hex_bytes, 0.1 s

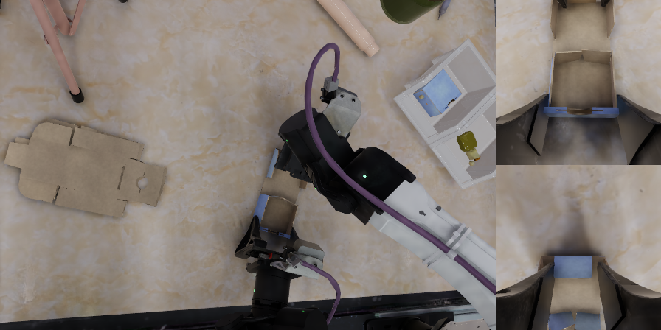R 258 675 58, 14 91 40, 96 -2 -29, 46. L 214 681 -74, 26 35 90, 96 1 -28, 71. Camera 703, 24 97 6, 97 -24 0

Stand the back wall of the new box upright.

8018078007FC7FB7F17378008008008008008004B1
